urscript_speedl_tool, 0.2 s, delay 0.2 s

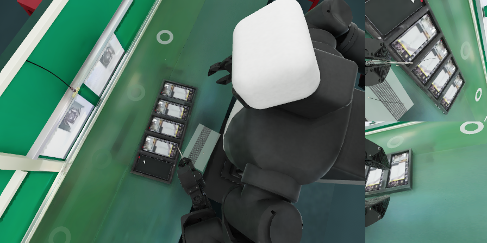R 142 808 426, -52 85 6, 77 50 -40, 48. L 5 869 60, -25 70 67, 89 -12 45, 3. Camera 959, 0 97 26, 100 0 0

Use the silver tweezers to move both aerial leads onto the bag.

speedl(in_tool([0.000, 0.000, 0.000, 0.00, 0.00, 0.00]), a=5) # right
rq_move(120) # right
speedl(in_tool([0.004, -0.023, 0.017, -0.09, 0.11, 0.06]), a=5) # left
rq_move(255) # left
